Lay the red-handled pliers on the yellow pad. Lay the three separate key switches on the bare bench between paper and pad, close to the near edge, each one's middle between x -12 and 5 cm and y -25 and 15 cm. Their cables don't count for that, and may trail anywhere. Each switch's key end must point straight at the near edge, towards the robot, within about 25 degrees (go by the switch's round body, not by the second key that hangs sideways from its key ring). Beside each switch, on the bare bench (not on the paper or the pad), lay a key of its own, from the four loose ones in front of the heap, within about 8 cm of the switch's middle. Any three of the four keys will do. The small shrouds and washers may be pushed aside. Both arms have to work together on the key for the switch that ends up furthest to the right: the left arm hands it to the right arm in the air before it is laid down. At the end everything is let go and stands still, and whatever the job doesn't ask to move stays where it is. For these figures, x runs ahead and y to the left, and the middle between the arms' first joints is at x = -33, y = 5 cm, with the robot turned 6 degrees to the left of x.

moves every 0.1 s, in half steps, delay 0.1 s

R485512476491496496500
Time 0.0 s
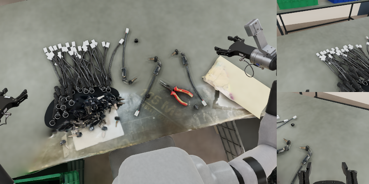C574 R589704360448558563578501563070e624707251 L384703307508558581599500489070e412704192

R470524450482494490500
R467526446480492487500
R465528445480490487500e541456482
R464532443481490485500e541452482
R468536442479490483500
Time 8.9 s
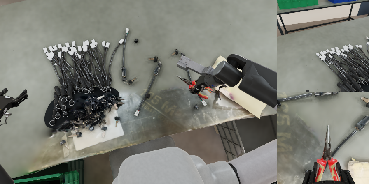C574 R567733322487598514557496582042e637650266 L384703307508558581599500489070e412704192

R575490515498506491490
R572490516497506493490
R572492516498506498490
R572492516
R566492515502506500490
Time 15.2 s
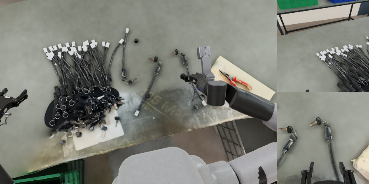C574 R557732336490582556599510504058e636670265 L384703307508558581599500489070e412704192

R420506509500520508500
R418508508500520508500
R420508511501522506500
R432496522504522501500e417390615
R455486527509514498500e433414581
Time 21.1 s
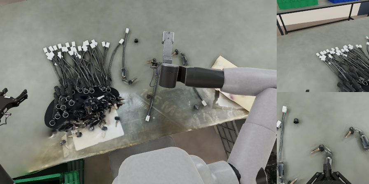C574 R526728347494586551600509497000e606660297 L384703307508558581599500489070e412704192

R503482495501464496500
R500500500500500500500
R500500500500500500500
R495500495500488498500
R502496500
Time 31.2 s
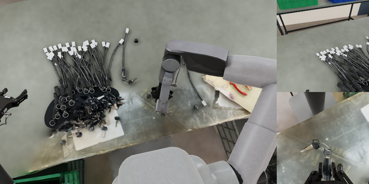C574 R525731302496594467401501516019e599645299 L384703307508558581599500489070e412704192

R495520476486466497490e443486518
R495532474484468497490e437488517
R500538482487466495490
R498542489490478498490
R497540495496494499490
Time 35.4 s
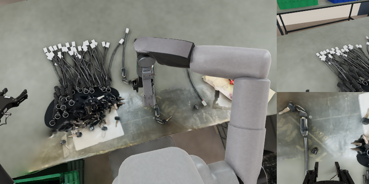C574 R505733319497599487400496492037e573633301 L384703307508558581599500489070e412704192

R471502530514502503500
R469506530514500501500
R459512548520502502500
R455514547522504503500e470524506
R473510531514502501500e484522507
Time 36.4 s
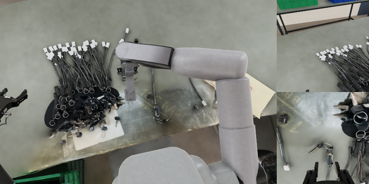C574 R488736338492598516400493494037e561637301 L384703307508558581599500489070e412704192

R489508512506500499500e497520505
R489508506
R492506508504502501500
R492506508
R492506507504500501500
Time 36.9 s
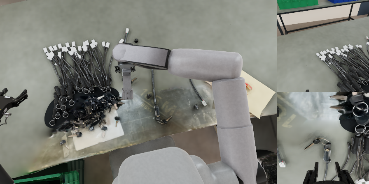C574 R486737341492597521400493495037e559640302 L384703307508558581599500489070e412704192

R494506507
R497504503
R500504502
R502504500
R502504498
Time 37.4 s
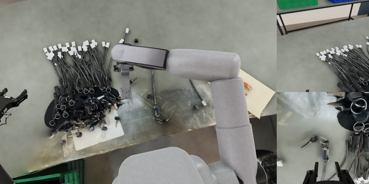C574 R485737342492597522400493495037e558641302 L384703307508558581599500489070e412704192

R502504498
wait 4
R499518504496500499500
R498534510490500498500
R497540512490502498500
R498536510492502498500
R497530503494502499500e495540505
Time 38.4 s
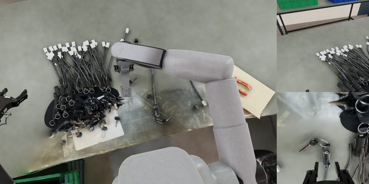C574 R484744344493598516400494495037e556646302 L384703307508558581599500489070e412704192

R498516502e503530505
R496514499
R499512504
R499512504
R498512502
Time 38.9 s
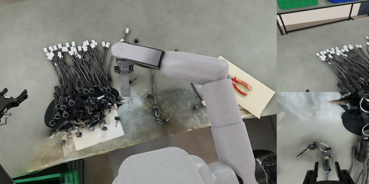C574 R484748345494599515400494496037e555651303 L384703307508558581599500489070e412704192

R498512502
R500514502
R499510504e503520503
R500504502e503516503
hold
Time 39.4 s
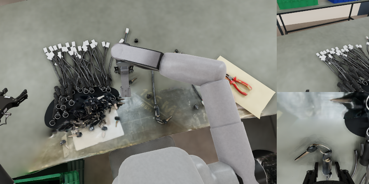C574 R484750345494599516400495496037e554654303 L384703307508558581599500489070e412704192

hold
hold
R498500498498500502463
R498502498498500502463
R500500502500500500477
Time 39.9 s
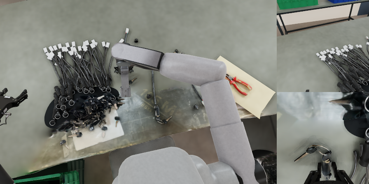C574 R484751345494599515400494496019e555654303 L384703307508558581599500489070e412704192

R500498502500500500482
R500498502500500500482
R500498500500500500482
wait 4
R500456500
R500412500
R498388489503498505490
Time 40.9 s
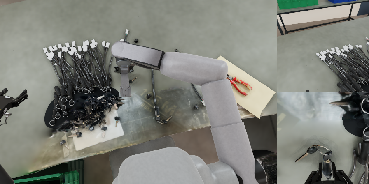C574 R484746344494599514400495496019e556652303 L384703307508558581599500489070e412704192

R502392474504498509490
R506426454504500511490
R508456444503500513490
R510474437501498513490
R510484435501498513490
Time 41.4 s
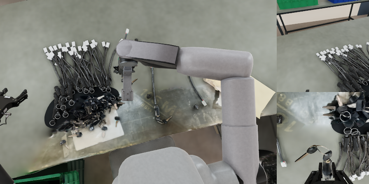C574 R485727332485598516401485496019e569639303 L384703307508558581599500489070e412704192

R511494431502498511490
R512500429500498508490
R511502431
R511504431
R509504430500500500490
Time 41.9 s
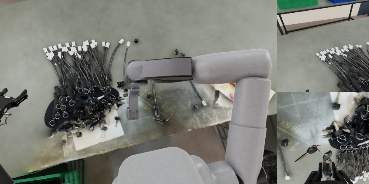C574 R488727314479596516402480495019e577636302 L384703307508558581599500489070e412704192

R510510428497502495490
R509516430496502491490
R509518430496500489490
R507536442498500489490
R504554454500500492490
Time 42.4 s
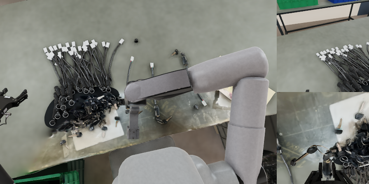C574 R491731298486598515401486498019e574636302 L384703307508558581599500489070e412704192

R507560461497500493490
R506538475
R502532490
R500536498
R503538497
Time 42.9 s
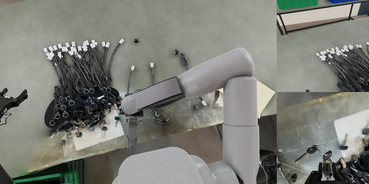C574 R491742292489598514401489498019e568640303 L384703307508558581599500489070e412704192

R502530498
R502524500
R502520500
R500518500
R500516500
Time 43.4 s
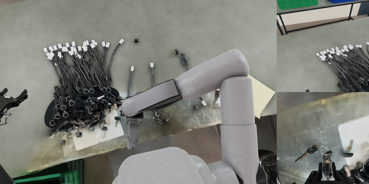C574 R492747292489598513401489498019e567643304 L384703307508558581599500489070e412704192

R500516502
R500516502
R500512502
R502508500
hold
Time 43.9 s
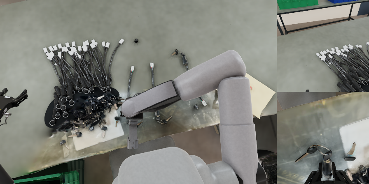C574 R491750292489598513401489498019e566645304 L384703307508558581599500489070e412704192

hold
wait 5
R500498500500500498519
R500496500500500498519
R498496502500500500515
R498496502
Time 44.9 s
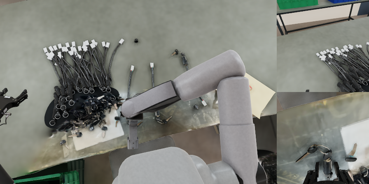C574 R492750292490599514401490498037e567644304 L384703307508558581599500489070e412704192

R507462508500510502500
R515428516499518504500
R523434528501528506500
R530458533500536508500
R534476532498536508500
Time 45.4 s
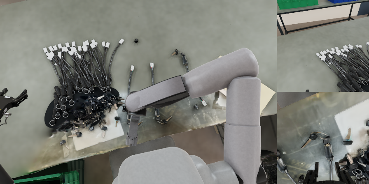C574 R497739297489598515403486518037e575641303 L384703307508558581599500489070e412704192

R534480532498536508500
R534482530498538508500
R532484530498538510500
R532488530498536510500
R534492530498536510500
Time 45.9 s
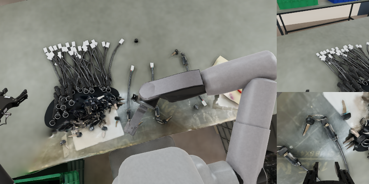C574 R505735305487597518416479550037e588643302 L384703307508558581599500489070e412704192

R535492528498538510500e553528491
R535492528496538509500e551530491
R533496526496536509500
R533496528496536509500
R533496526496536509500
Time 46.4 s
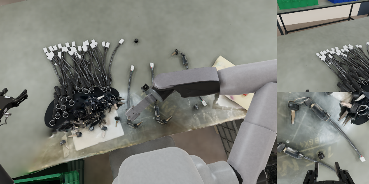C574 R514734313486597521440475576037e601648299 L384703307508558581599500489070e412704192

R534496530496538509500
R533498528496538509500
R533498528496536509500
R533500528496536509500
R532500530496538509500
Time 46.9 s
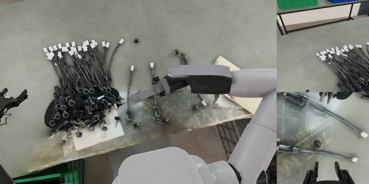C574 R522733320485596523467473590037e609653296 L384703307508558581599500489070e412704192

R530502529496538509500
R532502530496538509500
R533502528494538509500
R532500532496538509500
R534496538500538508500
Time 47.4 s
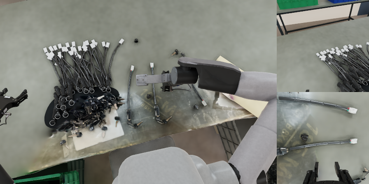C574 R530734328486596525506476597037e616657291 L384703307508558581599500489070e412704192

R535498534498538508500
R533500534498536508500
R533500534498536508500
R532502530496538507500e510500490
R532502532496538507500
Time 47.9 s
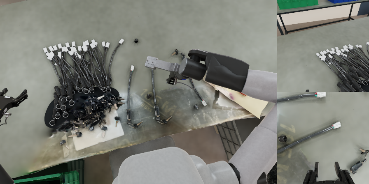C574 R539734336488596527541480589037e619656289 L384703307508558581599500489070e412704192

R531502534498538508500
R530502533500538510500
R530504531498536510500e508484493
R530504531498538510500e503480495
R533500536501538506500
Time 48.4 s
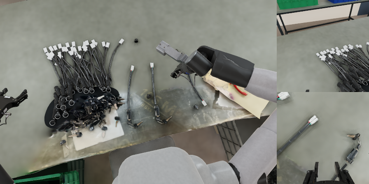C574 R547736344490595529570486570037e621655287 L384703307508558581599500489070e412704192

R531500534500538508500
R532502532500538510500
R532504532500538508500
R518504518499522504500
R515504516499518504500
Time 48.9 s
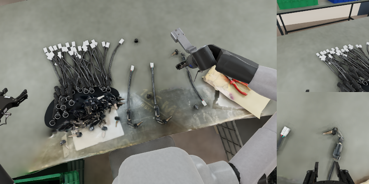C574 R554736351493595531588491547037e622654286 L384703307508558581599500489070e412704192

R516504518498522508500
R518504518499522506500
R512502511499514504500
R507502508499510504500
R508502508499512504500
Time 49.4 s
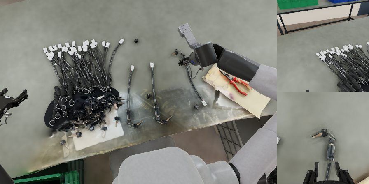C574 R557737354494595531594495533037e623655286 L384703307508558581599500489070e412704192

R510502510502514502500
R510502510502512502500
R508504508499512504500
R510502510499512504500
R507502508500508502500
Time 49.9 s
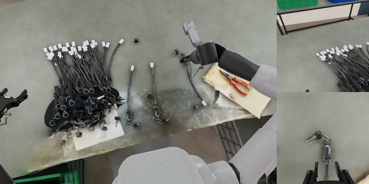C574 R560737357495594532597497522037e623655285 L384703307508558581599500489070e412704192

Re502512498
Re502512498
hold
hold
hold
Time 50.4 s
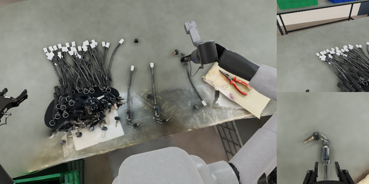C574 R560738357495595532598498520037e622657286 L384703307508558581599500489070e412704192

hold
R498512508494500501500
R497528512487500501500
R497536514488500499500
R498536510490500498500
R499532506492500498500
R500520502e493520505
